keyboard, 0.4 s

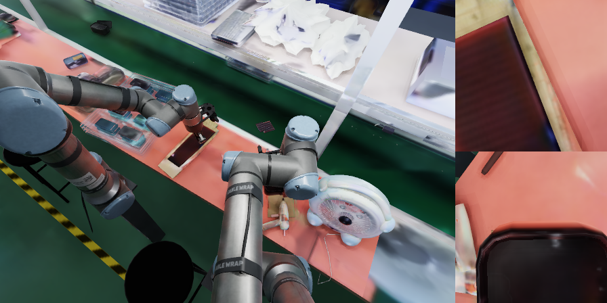R 177 762 361, 0 100 0, -11 0 99, 69. L -136 868 636, 5 99 13, 54 9 -84, 27. Camera 944, -1 84 55, 100 1 0

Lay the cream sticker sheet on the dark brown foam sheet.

R> x40 L> d35 r11 s28 i8 e20 l1
